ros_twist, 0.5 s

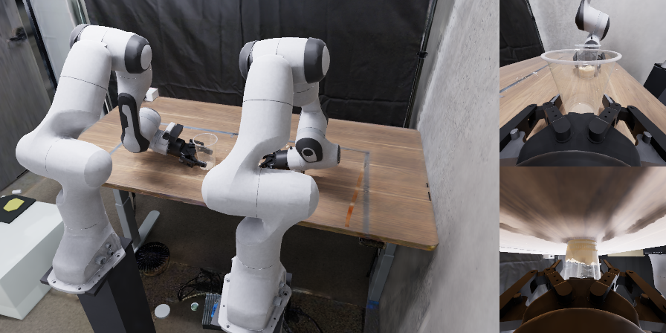R 499 -108 47, 8 94 -34, -100 9 0, 82. L 499 77 38, 8 -95 -29, -100 -8 0, 83. Camera -608 -390 863, 78 21 -59, 26 -97 0

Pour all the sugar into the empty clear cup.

right_twist: {linear: {x: 0.004, y: 0.001, z: 0.067}, angular: {x: 0.02, y: 0.00, z: 0.00}}
right_gripper: {position: 0.077}
left_twist: {linear: {x: 0.000, y: 0.000, z: 0.000}, angular: {x: 0.00, y: 0.00, z: 0.00}}
left_gripper: {position: 0.075}
